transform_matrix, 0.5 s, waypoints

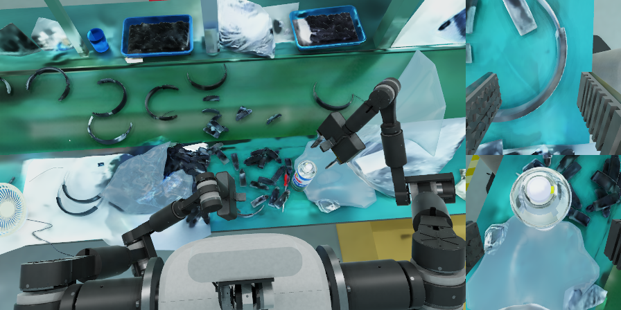R 413 -307 223, -19 37 -91, 92 40 -3, 80. L 300 -10 92, -3 -31 -95, -100 1 3, 51. Camera 7 18 1251, 38 -2 -92, -7 -100 0
right matrix: -0.352 0.917 -0.188 0.413 0.840 0.398 0.368 -0.307 0.412 -0.029 -0.911 0.223; gripper: 0.080
left matrix: 0.000 -1.000 -0.031 0.300 -0.950 0.010 -0.313 -0.010 0.313 0.029 -0.949 0.092; gripper: 0.051

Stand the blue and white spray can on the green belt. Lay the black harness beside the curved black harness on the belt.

right matrix: -0.454 0.864 -0.218 0.408 0.783 0.503 0.366 -0.299 0.426 -0.005 -0.905 0.221
left matrix: -0.090 -0.995 -0.039 0.274 -0.935 0.098 -0.341 -0.037 0.343 0.006 -0.939 0.085; gripper: 0.050
